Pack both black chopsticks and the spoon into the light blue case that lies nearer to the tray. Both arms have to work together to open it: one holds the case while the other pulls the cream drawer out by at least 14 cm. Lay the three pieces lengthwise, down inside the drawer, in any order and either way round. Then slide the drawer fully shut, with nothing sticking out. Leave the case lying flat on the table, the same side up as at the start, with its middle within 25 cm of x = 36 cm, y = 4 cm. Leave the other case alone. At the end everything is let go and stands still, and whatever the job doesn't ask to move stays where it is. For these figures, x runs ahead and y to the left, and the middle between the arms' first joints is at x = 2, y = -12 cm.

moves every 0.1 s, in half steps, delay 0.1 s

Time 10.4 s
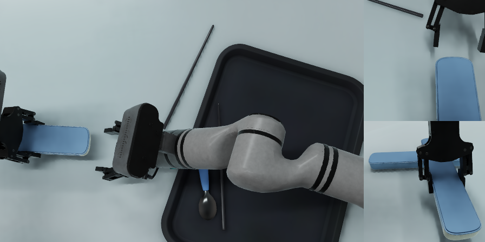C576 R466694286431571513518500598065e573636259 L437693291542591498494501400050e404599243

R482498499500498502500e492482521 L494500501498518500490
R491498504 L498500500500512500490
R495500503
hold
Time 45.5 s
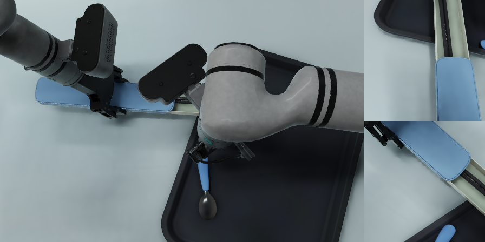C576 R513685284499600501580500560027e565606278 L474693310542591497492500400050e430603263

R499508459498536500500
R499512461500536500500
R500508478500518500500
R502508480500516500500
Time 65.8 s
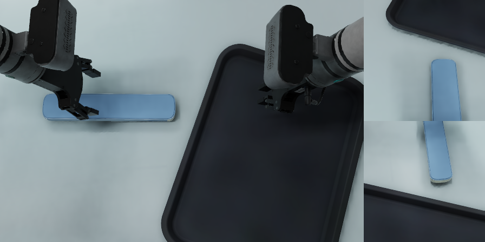C576 R534676305465594503508500600019e602605269 L464681308543590499499500400063e419596258

hold
hold
hold
hold
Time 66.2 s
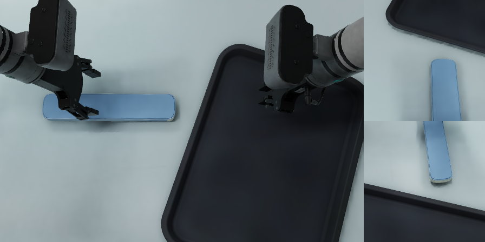C576 R534676305465594503508500600019e602605269 L464681308543590499499500400063e419596258

done
